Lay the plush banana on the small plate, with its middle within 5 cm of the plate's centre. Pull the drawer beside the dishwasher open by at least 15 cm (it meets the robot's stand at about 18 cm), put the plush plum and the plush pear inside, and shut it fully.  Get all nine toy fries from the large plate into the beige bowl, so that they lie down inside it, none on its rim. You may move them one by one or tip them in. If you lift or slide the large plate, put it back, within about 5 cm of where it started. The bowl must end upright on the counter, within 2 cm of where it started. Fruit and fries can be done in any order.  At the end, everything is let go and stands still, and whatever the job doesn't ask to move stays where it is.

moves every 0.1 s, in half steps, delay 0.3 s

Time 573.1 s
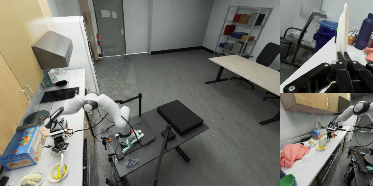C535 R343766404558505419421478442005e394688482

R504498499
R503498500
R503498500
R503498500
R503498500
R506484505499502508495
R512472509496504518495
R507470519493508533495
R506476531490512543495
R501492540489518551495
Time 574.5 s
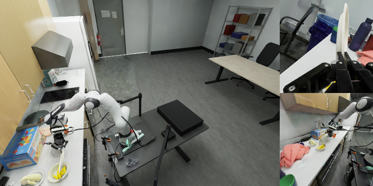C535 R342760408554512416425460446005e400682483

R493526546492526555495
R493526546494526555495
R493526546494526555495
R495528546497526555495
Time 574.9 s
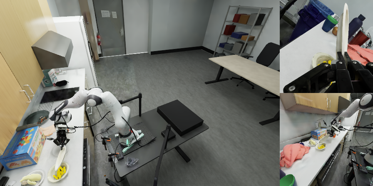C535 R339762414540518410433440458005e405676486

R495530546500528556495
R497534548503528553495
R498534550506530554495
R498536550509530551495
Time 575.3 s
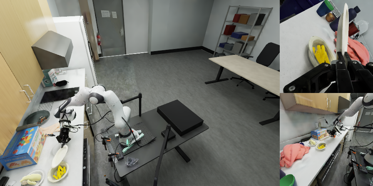C535 R336765421524523406445423468005e411672487

R501538550512530551495
R501540550514530550495
R502544552516532551495
R501550557519530548495
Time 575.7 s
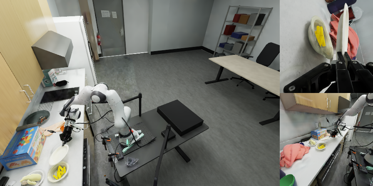C535 R333769427504527404461412474005e416668488

R501556563520530545495
R501560563523522533495
R501560560523514523495
R502552549522508516495
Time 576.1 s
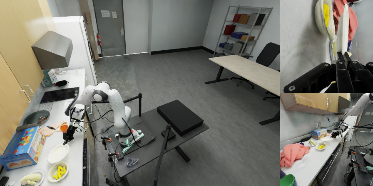C535 R331775433482530406478406474005e420665487

R499548538520504510495
R500548530519502505495
R501548524520500503495
R503548520518500501495
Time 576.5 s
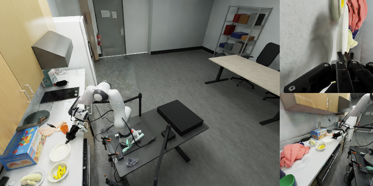C535 R330782441472535411485406468005e421664488

R507544515516498501495
R507544509517496499495
R509544505517494499495
R510546503520494500495
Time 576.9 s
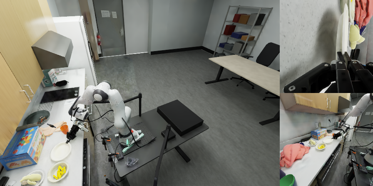C535 R329785444469540414484408463005e421664488

R508544501520494497495
R508538501517494499495
R508536504516494498495
R508536504516496498495
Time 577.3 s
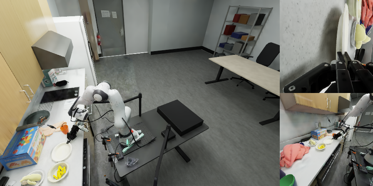C535 R329787445470544415483410460005e421665488

R508536504514496499495
R509536505514496499495
R509536505513496497494
R510532503513496497494
R508526501509496498494
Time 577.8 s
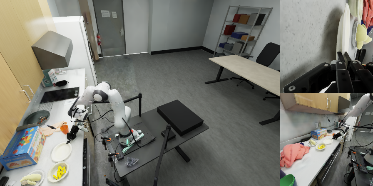C535 R329788444470545416484411458005e421665487

R507520499
R504512499
R504508499
hold
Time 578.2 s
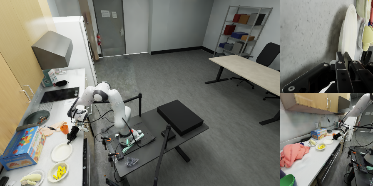C535 R329791445471550418484413453007e421665487

hold
hold
R498496501
R498496501
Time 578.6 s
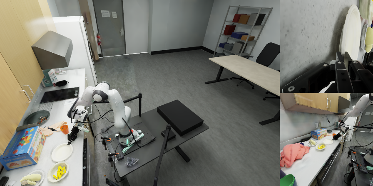C535 R330793445472550418483414452007e420665487

R498496501
R498496501
R498496501
R498496501
hold
R498496501498500501518
R498496501498500501518
R498496501498500501518
R496494501497502500510
R496492501
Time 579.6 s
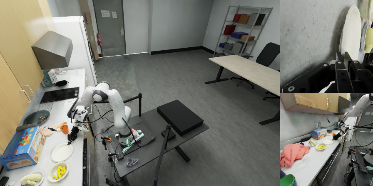C535 R330793445472551418484414452011e420665487

R497494502
R497494502
R497494502
R497494502
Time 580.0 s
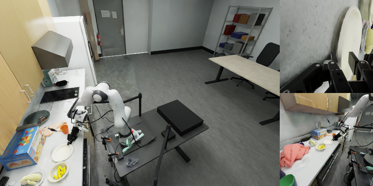C535 R330793445473550418484414452025e419665487

R496494501
R497494500
R497494500
R505492519
R513490540
R520466555504500499500
R528444562510498497500
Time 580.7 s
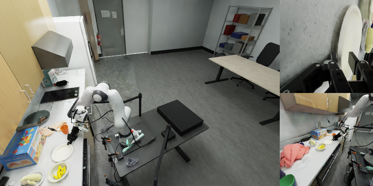C535 R330793445472550418484414452025e420665487

R531406550516498495540
R533374533522496493540
R534374514521496494540
R535386506519498493540
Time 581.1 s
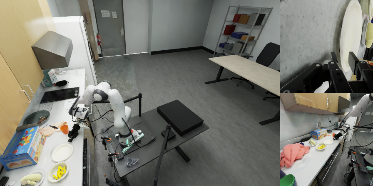C535 R329790454471552419482414451026e423664488

R536430500514498495540
R534470494509498495533
R531498491505496496524
R525510490505496496515
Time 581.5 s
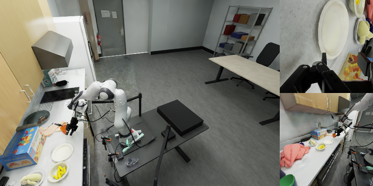C535 R330772458473559424481419445059e436658485

R521510491505496496506
R517506492504496499500
R514504495
R509500495
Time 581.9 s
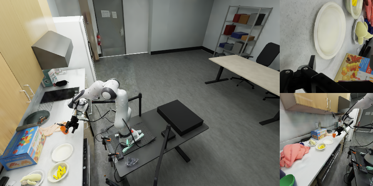C535 R332769458473560425480420444088e441656484

R506498501
hold
hold
hold
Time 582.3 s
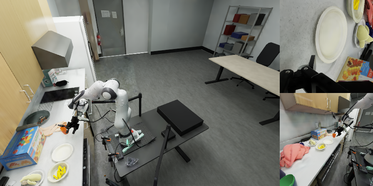C535 R334770457475561425480421443087e441656484

hold
hold
hold
hold
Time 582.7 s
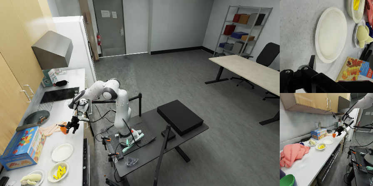C535 R334770457474561425481421442087e442656483

hold
hold
hold
hold
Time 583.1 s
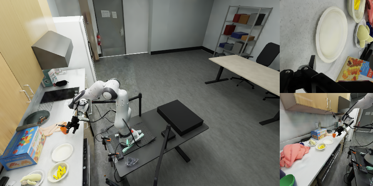C535 R334770457474561425480421442087e442656483

hold
hold
hold
hold
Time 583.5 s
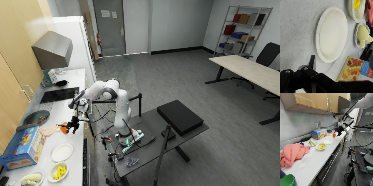C535 R334770457474561425480421442087e442656483

hold
hold
hold
hold
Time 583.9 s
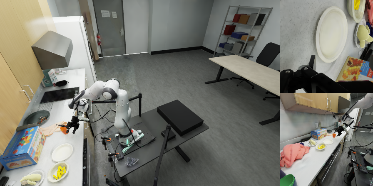C535 R334770457474561426480421442087e442656483

done
